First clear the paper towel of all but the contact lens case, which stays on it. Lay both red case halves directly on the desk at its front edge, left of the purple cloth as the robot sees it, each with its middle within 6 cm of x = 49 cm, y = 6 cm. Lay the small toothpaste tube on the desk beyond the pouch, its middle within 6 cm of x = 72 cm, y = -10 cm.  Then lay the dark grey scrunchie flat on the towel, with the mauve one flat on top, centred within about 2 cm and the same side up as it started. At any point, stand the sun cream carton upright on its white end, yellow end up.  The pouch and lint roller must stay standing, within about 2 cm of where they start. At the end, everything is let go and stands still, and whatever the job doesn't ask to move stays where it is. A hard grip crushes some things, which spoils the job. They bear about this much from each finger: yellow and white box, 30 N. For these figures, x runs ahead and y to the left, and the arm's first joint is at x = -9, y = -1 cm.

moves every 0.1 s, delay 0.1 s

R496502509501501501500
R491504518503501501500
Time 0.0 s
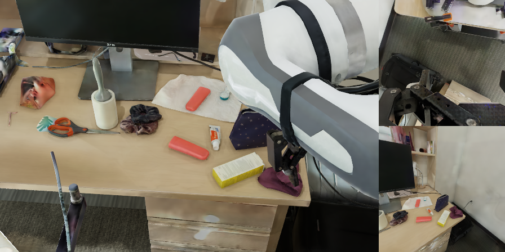C545 R550635362527595482407520469088e563563260

R481509539507503504500
R472513556511505506500
R463516572516508509500
R458517581518510511500
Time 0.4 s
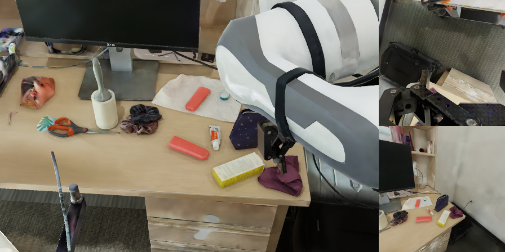C545 R546637373522597491406519472088e562561263

R455517587520511513500
R455516588521512515500
R456516588521512515500
R458516586520512515500
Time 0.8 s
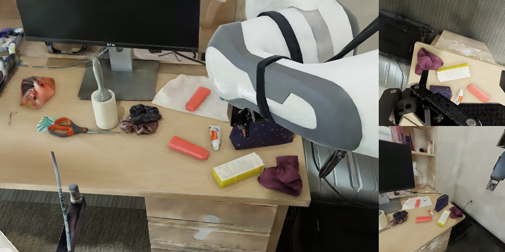C545 R533643397509599513402511485088e560557275

R462515577515510513500
R466513569511508511500
R473510555507506508500
R479507544505504506500
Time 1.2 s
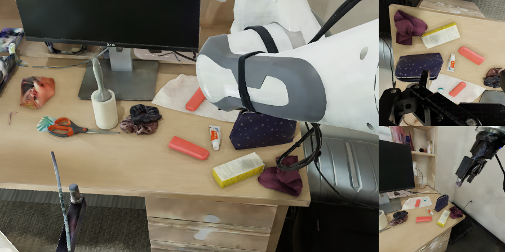C545 R523647418499596529400501494088e557554288

R486503529502503504500
R491500518501502502500
R494497511
R496496507
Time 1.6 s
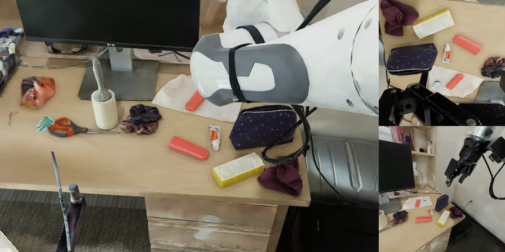C545 R520649425497595532400498496088e556553296

R497497506
R498498505
R498499505
R498500503
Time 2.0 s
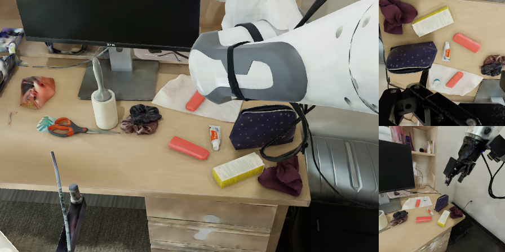C545 R519649426497595532400498497088e555553296

R498500502
hold
hold
hold
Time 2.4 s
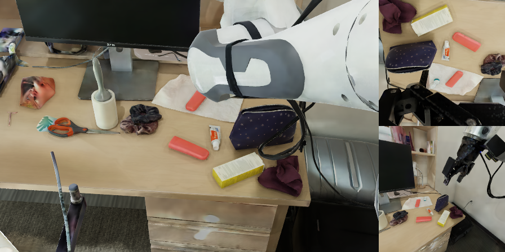C545 R519649427496595532400497497088e555553297

hold
hold
R502510501500503499488
R503520503500506499488
R505544509499516497491
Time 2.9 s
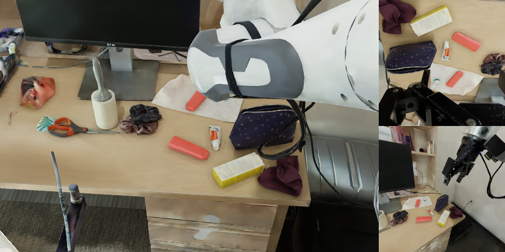C545 R519649427496595532400497499080e555553299

R508564514500525494500
R509574516501532493500
R505563514502528494500
R503560515503529495500
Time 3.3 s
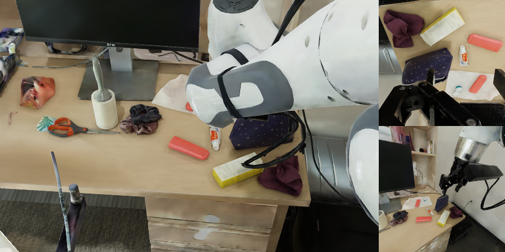C545 R521665430510595531403502523076e553554309

R502543516503524496500
R503545517505528495500
R504537515505523495500
R506547515506529492500
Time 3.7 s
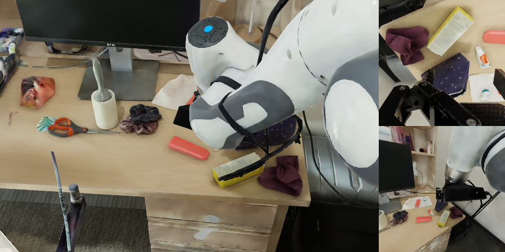C545 R522680433521593530413504549076e552558323

R504537512505522493500
R505550515508528491500
R507562519511533489500
R510568520512532489500
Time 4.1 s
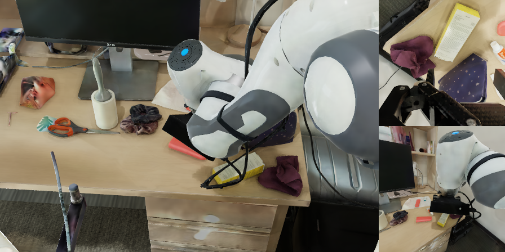C545 R524692435534590527430504571076e550563336

R508571521512528490500
R508558519509519491500
R509543517507513493500
R507524515505506494500
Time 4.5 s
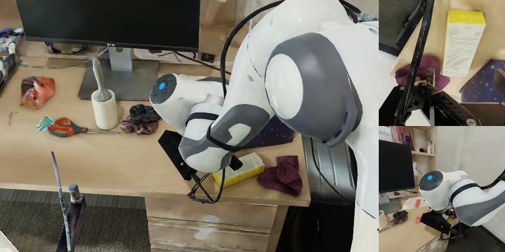C545 R525712438547585523453501588076e545574351

R507511512504502495500
R506501509503500495500
R505497505503499495500
R504496504502498495500
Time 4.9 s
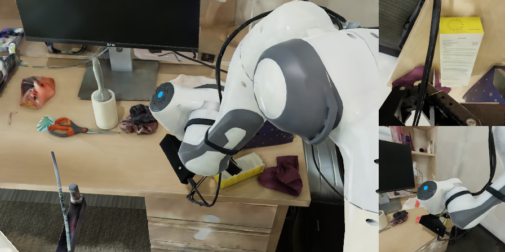C545 R526718441548584523458500591076e543580356

R504496502502498495500
R504496502502498495500
R504496502502498495500
R503497501501498496500
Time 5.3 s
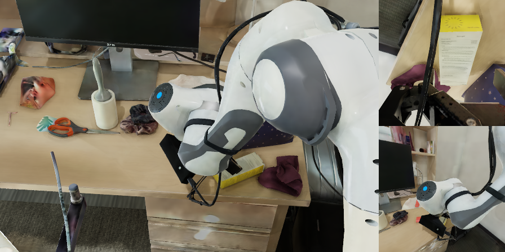C545 R527718441550583524458500591076e543580356

R502498501
R501498501
hold
hold
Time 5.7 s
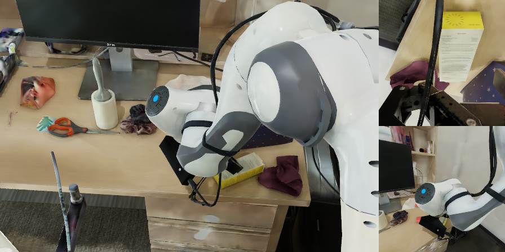C545 R527717442552582525456500590076e541580356

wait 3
R505508500
R509515501
R512523501
R512529502
R508529503
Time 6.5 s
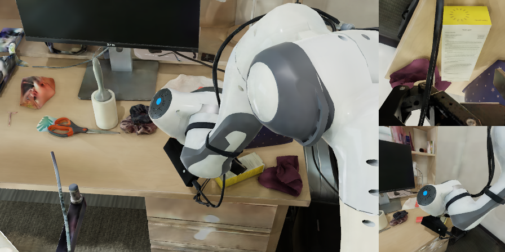C545 R531719442554581525456501590076e542581357

R504528504500500504500
R501523505500500504500
R499519505501500504500
R498516505501500504500
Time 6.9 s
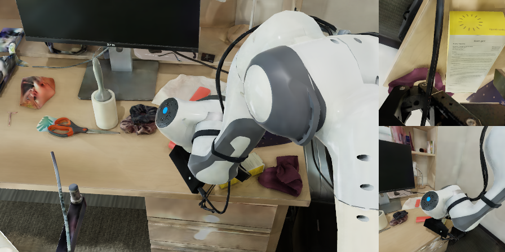C545 R534725442554581524456502590076e541584360

R497514504501500503500
R497512503500500503500
R497511503500500503500
R497509503500500503500
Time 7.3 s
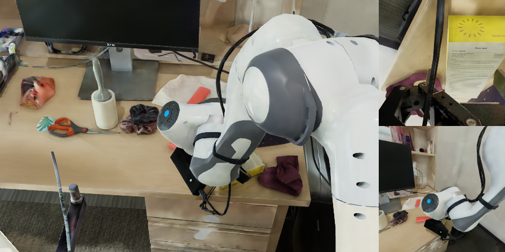C545 R534728443554581524457502590076e541586361

R497508503501500503500
R496507502501500503473
R496506502501500504473
R496506501500500504477
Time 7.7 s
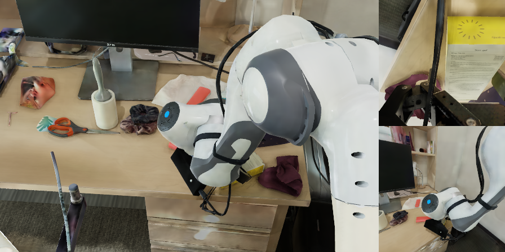C545 R534728443554581525457502590068e541586362

R496506501500500504486
R497505501500500503495
R498505500
R499504500
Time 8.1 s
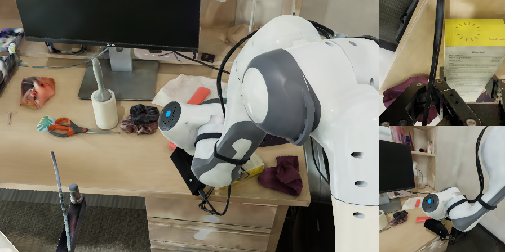C545 R534729443552581525456500590049e541587362

R499503499
R499502499
hold
hold
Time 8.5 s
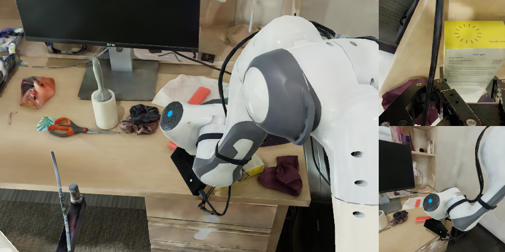C545 R533730443551582525457500590049e542587362

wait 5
R496491500
R494481500
R489465500
R488449501
R491444500
R496446498499500497500
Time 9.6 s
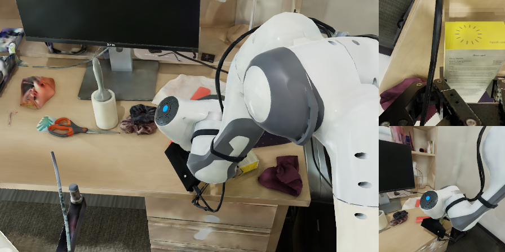C545 R529725445549583526456498590049e542585360

R502460494498500497500
R506474491497500497500
R509484489497500497500
R509488489497500496500
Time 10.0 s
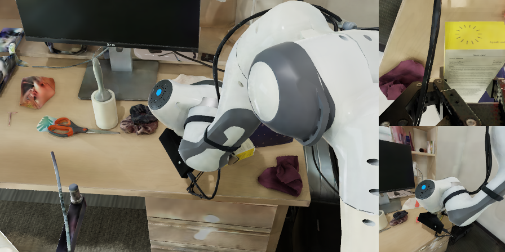C545 R526716446549583527456496590049e542581357

R509488489497500497500
R508487490497500497500
R506487492498500497500
R504489494
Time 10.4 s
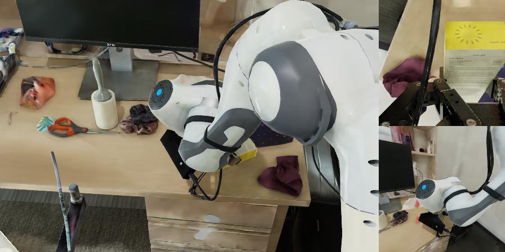C545 R527715445550583526456499590049e542580356

R502493496
R501498498
hold
R499503501
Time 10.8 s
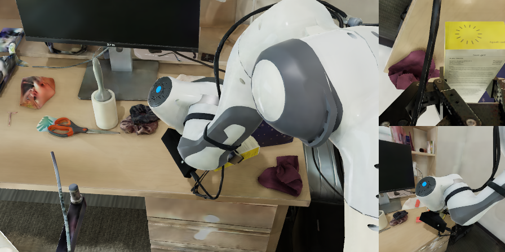C545 R528712443552582525456500590049e542578354

R499503502
R499503502
R499503502
R499503502
R499503502
R499503502
R499502502
R499502503
R499501503
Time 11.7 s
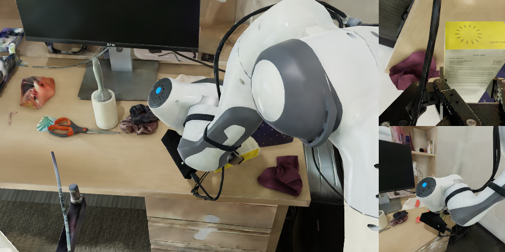C545 R528713443552582525456500590049e542578354

R499500504
R499500503
R500500502
R490497502499501503500
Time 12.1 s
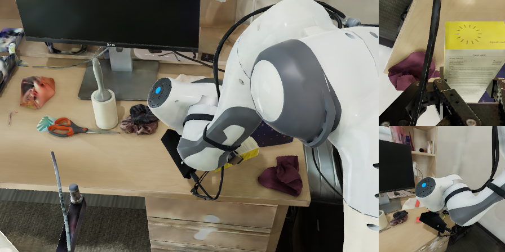C545 R528713443552582525456500590049e542578355

R481495502497501506500
R457488504492500516500
R438482505488499524500
R423477508483498535500
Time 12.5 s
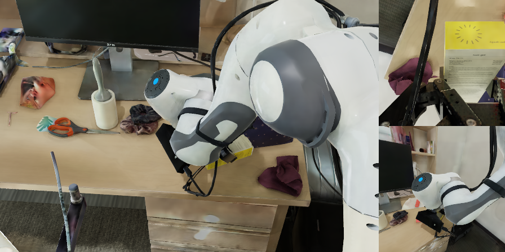C545 R521712444546587521458501591049e543578355

R418474510481498542500
R420473512480498547500
R423475514480498549500
R423478515479499549500
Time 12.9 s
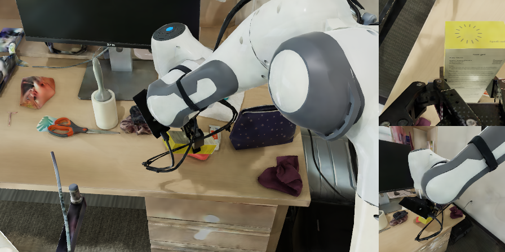C545 R497704444508600501458502591049e548579357

R422479516479499550500
R421484515479499548500
R420487515479499546500
R429503514481500541500
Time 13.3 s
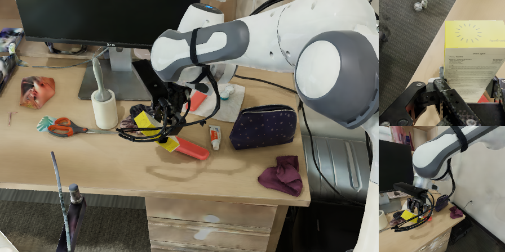C545 R475698446462590481457501590049e557589366

R438516514483500536500
R457529513487500530500
R471534512489501525500
R484530512492501519500
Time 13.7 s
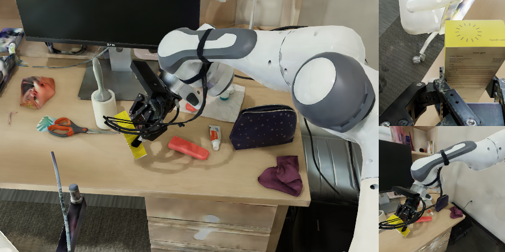C545 R458705447436570467456502590049e560609375

R490523511495501514500
R494513511497501509500
R495506509499500506500
R495500508500500504500
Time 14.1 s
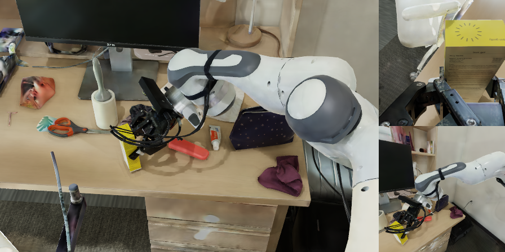C545 R456717448428559464457502590049e560624379

R496498507
R497497506
R498499505
R499499505
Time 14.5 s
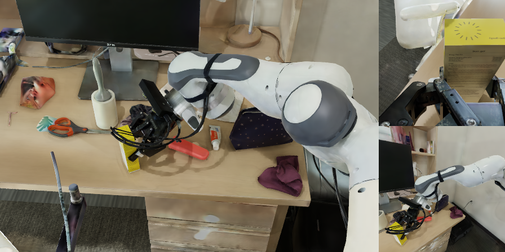C545 R455719448427558464456501590049e559627379

R499500505
R499499505
R499499505
R499498505
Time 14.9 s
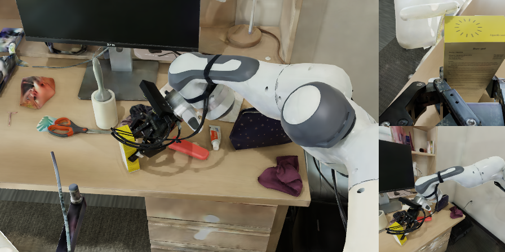C545 R455720448427558464456501590049e559628380

R499497504
R499497504
R499496504
R500496504
R500496503
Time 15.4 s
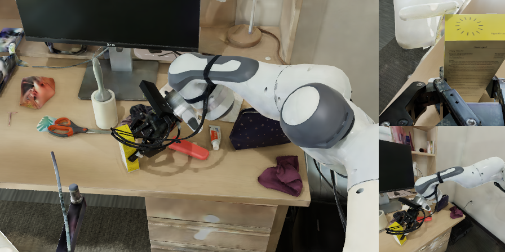C545 R455720449426558464457500590049e559628380

R500496502
R500497500
R500497500
R500498499
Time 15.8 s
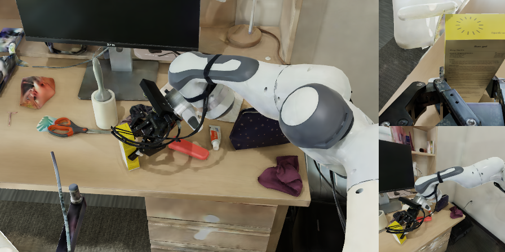C545 R455719450426557464457500590049e558628380

hold
hold
hold
R500499499500500500531
R500499499500500500531
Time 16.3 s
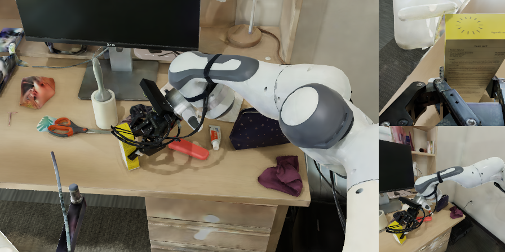C545 R455719450426557464457500590051e558628380

R501499499500500500528
R501500499500500500519
R502501499500500500510
R502501499
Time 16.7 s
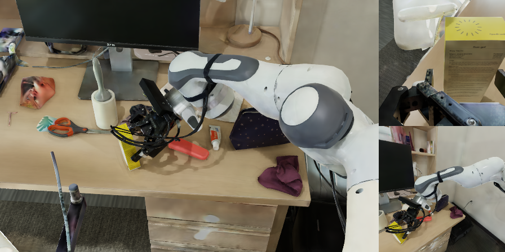C545 R455719450426557464457500590079e558628380

hold
hold
hold
hold
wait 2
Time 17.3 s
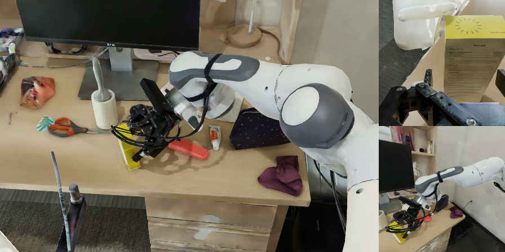C545 R455719450426557464457500590080e559628380

hold
R506494503
R512488507
R524474513
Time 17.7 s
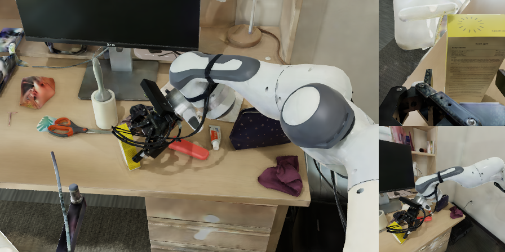C545 R456719450426557464457500590080e559628380

R534460517
R536449518
R534443517
R525451512
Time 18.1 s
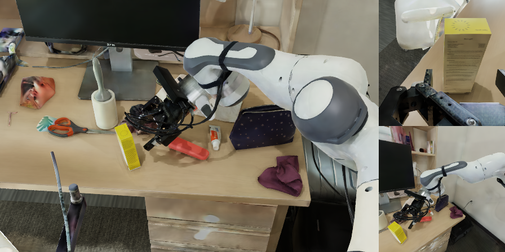C545 R464709454425556465457499590080e563624379

R516461507
R507478502
R501490499498500497500
R499497498498501497500
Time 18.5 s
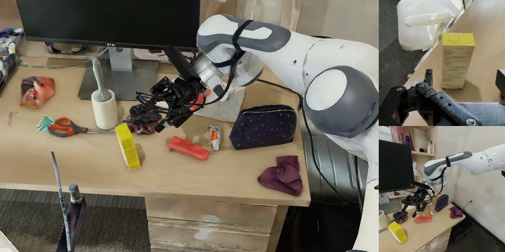C545 R470698457425556465456498590080e566618378

R499499498498501498500
R499499499498501498500
R499499500498501498500
hold
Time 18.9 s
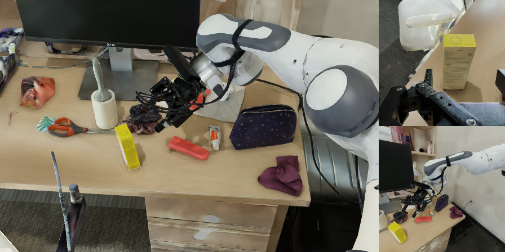C545 R470698457425556464456499590080e566617378

hold
hold
hold
hold
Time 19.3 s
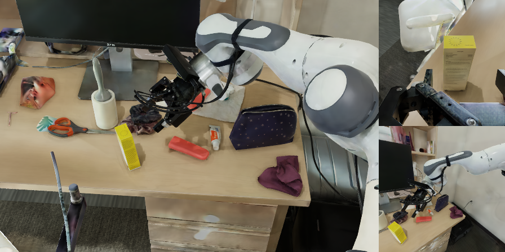C545 R470697456426556464457500590080e566617378

hold
R502502501
R502502501
R501502501
hold
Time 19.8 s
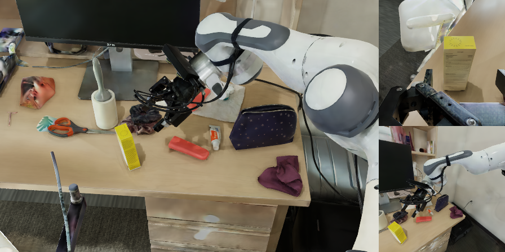C545 R470697456426556464457501590080e566617378

hold
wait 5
R506503509504499497492
R511506518508499495492
R520510534518497489495
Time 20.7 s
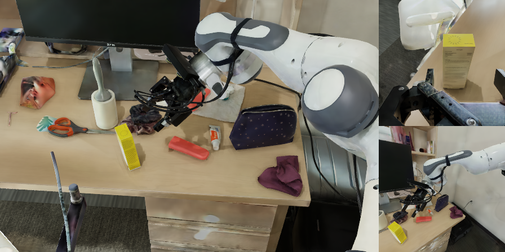C545 R471698458427558465457500590074e565617378

R526513546527495483500
R528515554536493478500
R528515557540491474500
R527514554542489471500
